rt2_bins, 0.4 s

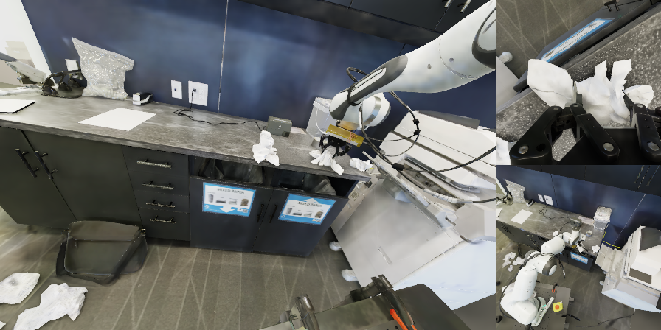R 726 -247 58, 13 -4 -99, 69 72 6, 50. Camera 122 343 380, 81 -26 -53, -19 -97 18

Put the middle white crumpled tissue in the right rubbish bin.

0 126 128 145 128 128 128 225
